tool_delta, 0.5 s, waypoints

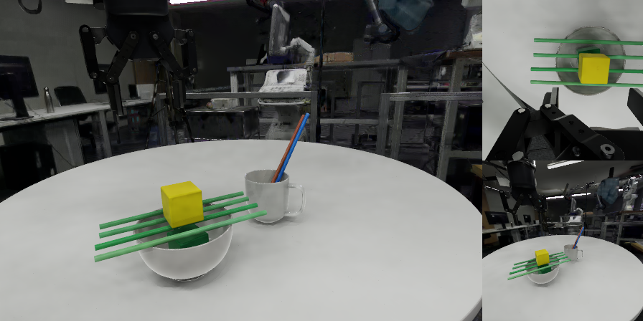R -125 39 405, -1 100 4, 88 -1 48, 75. Camera 300, -1 28 96, 100 4 0

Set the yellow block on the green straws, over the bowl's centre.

R494500501501496502501
